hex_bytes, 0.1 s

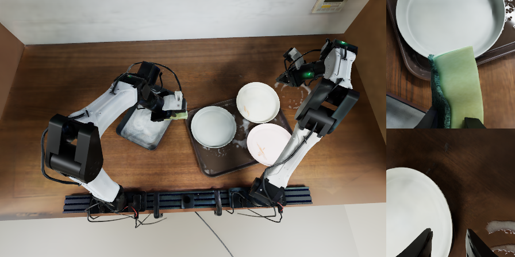R 348 738 504, -57 77 28, 68 25 69, 28. L -73 729 336, 57 82 -3, -4 -1 -100, 18. Camera 843, -1 93 36, 100 1 0

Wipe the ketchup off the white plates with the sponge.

7C980085580D7FC80BB1B800800800800800800E12
